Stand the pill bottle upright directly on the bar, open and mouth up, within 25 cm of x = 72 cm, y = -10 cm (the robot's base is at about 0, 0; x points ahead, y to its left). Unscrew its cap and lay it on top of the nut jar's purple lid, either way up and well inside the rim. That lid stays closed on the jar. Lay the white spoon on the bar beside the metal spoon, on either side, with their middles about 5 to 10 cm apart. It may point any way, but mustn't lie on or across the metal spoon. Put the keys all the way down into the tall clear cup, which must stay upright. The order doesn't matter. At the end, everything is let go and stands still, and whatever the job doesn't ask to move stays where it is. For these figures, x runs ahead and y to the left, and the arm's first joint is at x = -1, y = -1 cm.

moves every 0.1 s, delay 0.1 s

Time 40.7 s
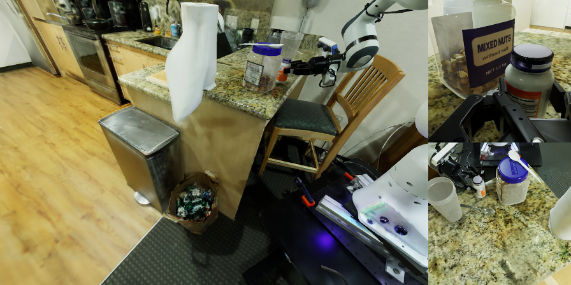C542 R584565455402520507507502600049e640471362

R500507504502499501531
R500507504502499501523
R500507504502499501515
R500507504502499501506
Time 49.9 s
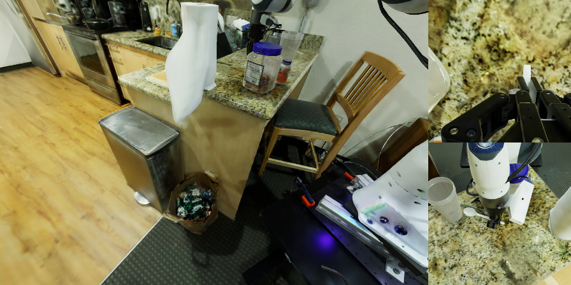C542 R550571480495600500484499599009e611489375

R501502499
R501502499
R501502499
hold
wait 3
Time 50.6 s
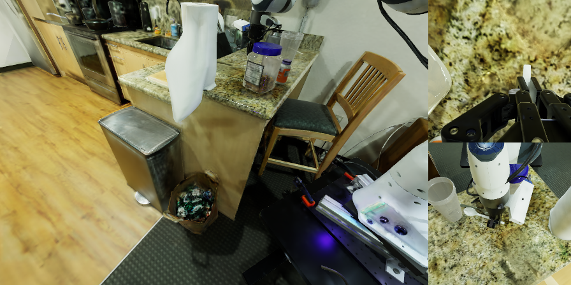C542 R550571479496600500484500599009e611489375

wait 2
R500507501
R500515501
R500519501
R500521502
R499517503
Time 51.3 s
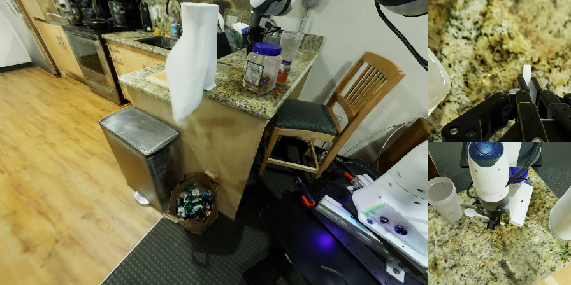C542 R550575479496600498484501599009e611491376

R499513503
R500509502
R500506502
R500504501502500501522
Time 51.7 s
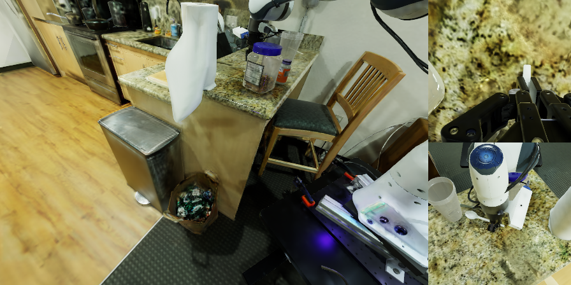C542 R550578479496600498484502599009e611492377

R500503501502500501522
R500503501502500501521
R500503501502500501512
R500503500
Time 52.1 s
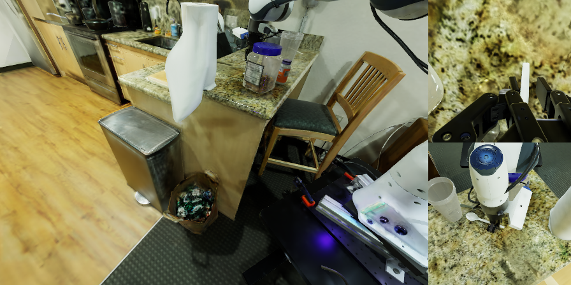C542 R550579480496600498484501599028e611492377

R501502499
R502501498
R502499498
R502497497
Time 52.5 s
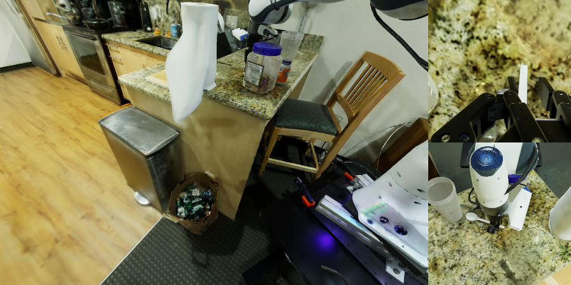C542 R549580480495600499484500599030e611492377

R502495497
R501496497
R501497498
R500488499
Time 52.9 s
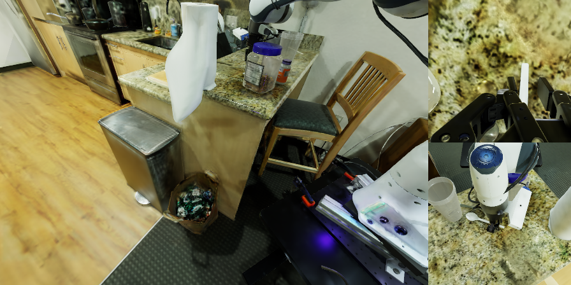C542 R550579480495600500484499599030e611491377

R500479500
R511460498498499500500
R523444495496499501500
R538433486495498501500
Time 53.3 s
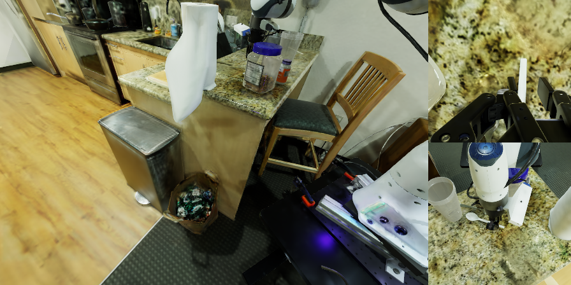C542 R551573480495600501484499599030e612488375

R547430479495498502500
R552438462496499500536
R554449447498501497536
R555469437499502496534
